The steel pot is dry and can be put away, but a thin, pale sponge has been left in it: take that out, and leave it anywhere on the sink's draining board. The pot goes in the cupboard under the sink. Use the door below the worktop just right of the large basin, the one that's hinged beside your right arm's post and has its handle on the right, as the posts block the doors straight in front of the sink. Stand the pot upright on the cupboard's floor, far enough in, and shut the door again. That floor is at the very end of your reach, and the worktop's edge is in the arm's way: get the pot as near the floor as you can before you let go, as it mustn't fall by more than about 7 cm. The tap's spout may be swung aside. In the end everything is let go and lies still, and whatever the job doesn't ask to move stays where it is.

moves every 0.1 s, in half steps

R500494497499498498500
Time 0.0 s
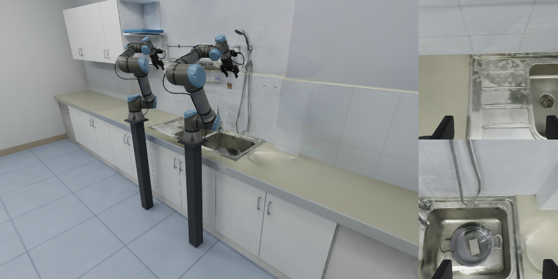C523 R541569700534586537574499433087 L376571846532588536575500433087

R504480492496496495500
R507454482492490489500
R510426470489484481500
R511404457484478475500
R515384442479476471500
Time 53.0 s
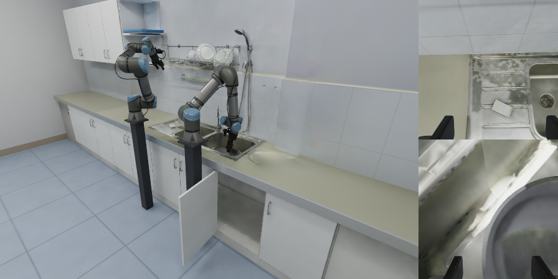C523 R537729710470595500499500600069 L376571846532588536575500433087

R512514476500508503500
R502504496
hold
hold
hold
R503516500
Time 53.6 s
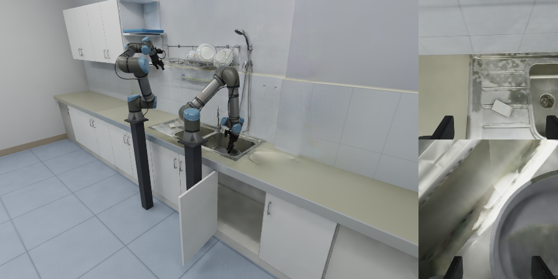C523 R538731708469595501502500600069 L376571846532588536575500433087

R506556501
R508606501
R504638499
R498636497
R492600496
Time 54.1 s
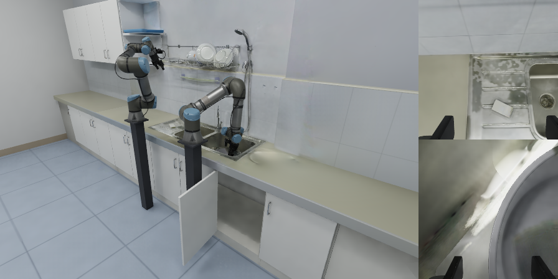C523 R538754708469595501502500600069 L376571846532588536575500433087

R495550496
R499512498
hold
hold
hold
R500500500500500500460
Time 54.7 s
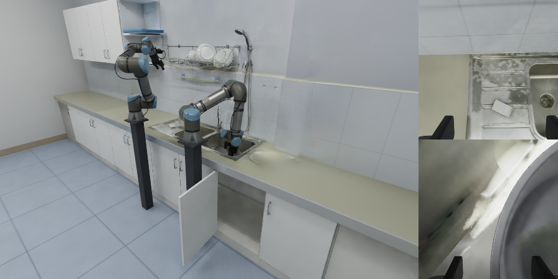C523 R538758708469595501502500600069 L376571846532588536575500433087

R500500500500500500460
R500500500500500500460
R500500500500500500460
R500500500500500500462
R500500500500500500470
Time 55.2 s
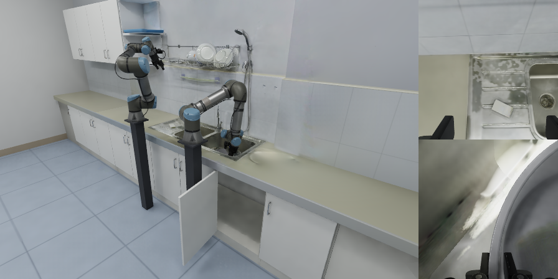C523 R538758708469595501502500600014 L376571846532588536575500433087

R502500499500500500483
R500500500500500500488
R500500500500500500488
R500500500499500498488
hold
hold
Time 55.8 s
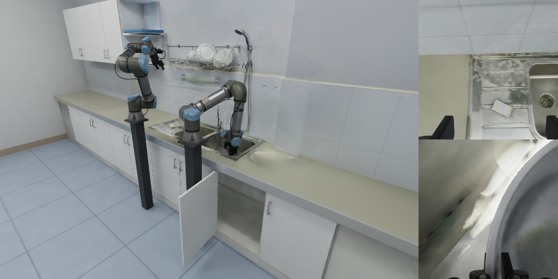C523 R538758708469595501502500600011 L376571846532588536575500433087

hold
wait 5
R500492500
R501468502
R504432505
R502394506500500500490
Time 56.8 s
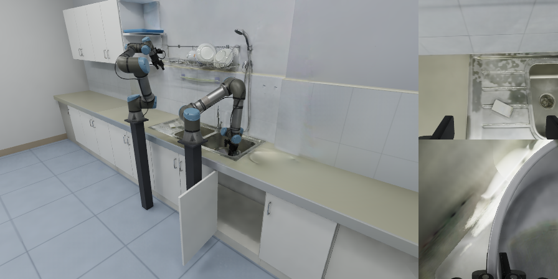C523 R538751708469595500502500600007 L376571846532588536575500433087

R496366505500500500493
R486346505500500500493
R470334500500500500492
R455330496
R439336488
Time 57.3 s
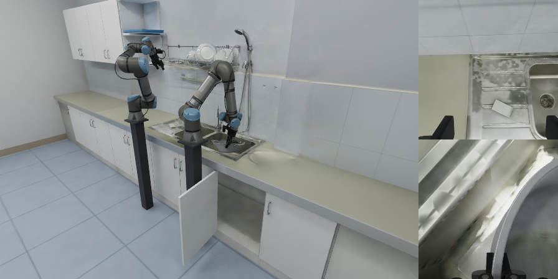C523 R532716707469595500502501600007 L376571846532588536575500433087

R427348485
R417366479
R416386477
R421410476
R429430478
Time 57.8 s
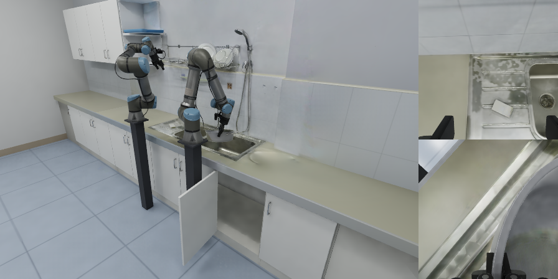C523 R514689702469595500502501600007 L376571846532588536575500433087

R444452484
R463470490
R483488497
R496496501
hold
